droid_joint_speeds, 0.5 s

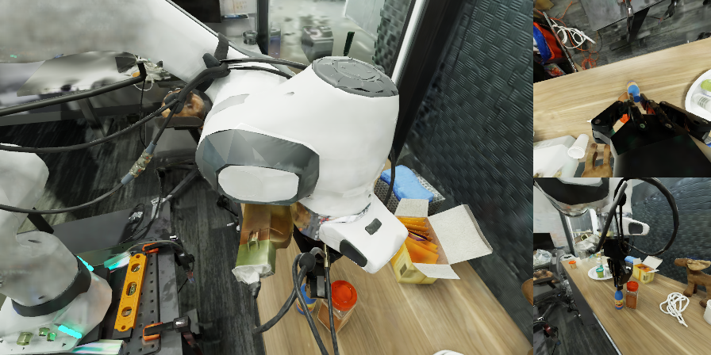R joints -13 -5 -7 -133 -2 128 0, 467 -171 110, 0 -1 -100, 32 95 -1, 16. Camera 341 -361 549, 19 69 -69, 97 -26 0

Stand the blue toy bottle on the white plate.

[0.06, -0.08, 0.10, 0.20, 0.00, -0.28, 0.15, 1.00]
